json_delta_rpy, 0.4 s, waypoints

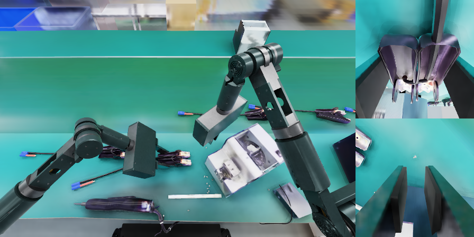R 466 -149 89, 0 1 -100, 64 -77 -1, 15. L 418 11 18, 4 -57 -82, 100 8 -1, 46. Camera 224 -40 552, 57 1 -82, 1 -100 0

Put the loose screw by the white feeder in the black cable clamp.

{"right": {"position": {"x": -0.8, "y": -1.4, "z": -40.5}, "rotation": {"roll": -0.2, "pitch": 0.5, "yaw": -0.2}, "grip": 0.17}, "left": {"position": {"x": 0.1, "y": 0.5, "z": -0.3}, "rotation": {"roll": 0.4, "pitch": -0.1, "yaw": 0.0}, "grip": 0.50}}
